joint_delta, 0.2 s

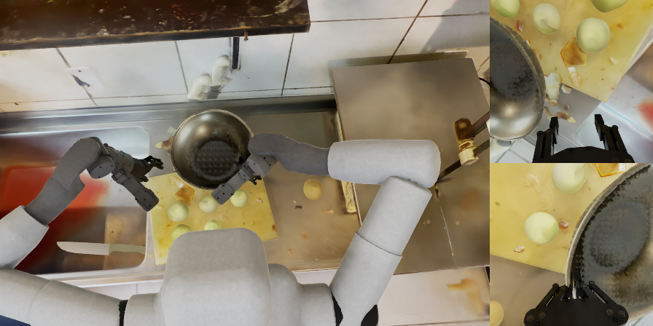R joints 119 28 -132 -111 32 21 37, 389 -50 404, 19 20 -96, 71 65 28, 3. L joints -86 71 88 -113 2 -17 -70, 396 214 440, 17 -28 -94, -49 80 -33, 52. Camera 12 -29 1476, 36 -2 -93, -6 -100 0

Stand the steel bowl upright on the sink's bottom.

R484499515516471481519497 L492477495516491482490499
